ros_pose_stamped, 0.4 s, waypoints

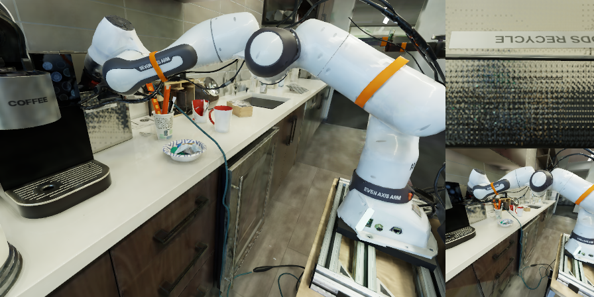R 918 260 157, 67 9 -74, -13 99 0, 43. Camera 86 637 351, 48 -77 -41, -84 -55 5
pose: {position: {x: 0.9179, y: 0.2602, z: 0.1573}, orientation: {x: -0.059, y: 0.931, z: 0.024, w: 0.360}}
gripper: {position: 0.0431}

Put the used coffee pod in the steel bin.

pose: {position: {x: 0.9147, y: 0.2592, z: 0.1606}, orientation: {x: -0.062, y: 0.934, z: 0.024, w: 0.352}}
gripper: {position: 0.0657}
